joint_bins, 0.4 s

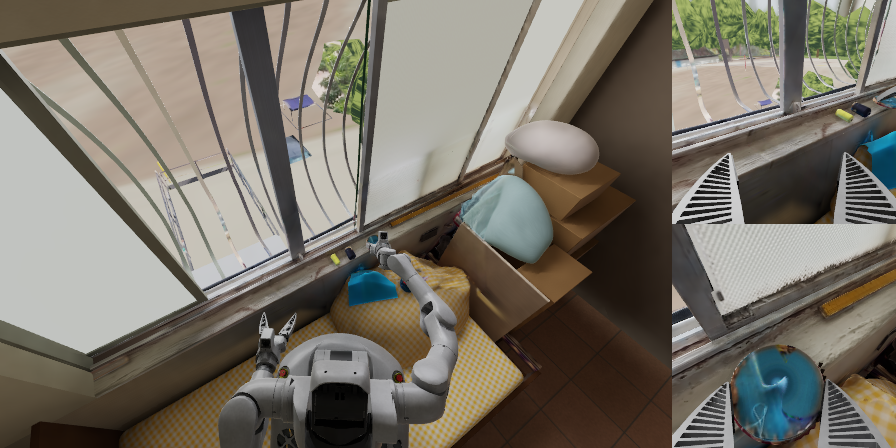R joints 3 -32 -56 -70 84 -36 -38, 791 -184 429, 72 2 -70, -2 -100 -4, 100. L joints 128 -4 -7 -163 -6 18 -5, 336 258 536, 92 1 -38, 1 -100 1, 119. Camera -104 -6 1675, 64 3 -77, 4 -100 -1

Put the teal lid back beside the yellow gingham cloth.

135 112 126 127 128 107 136 204 128 128 128 128 128 128 128 253
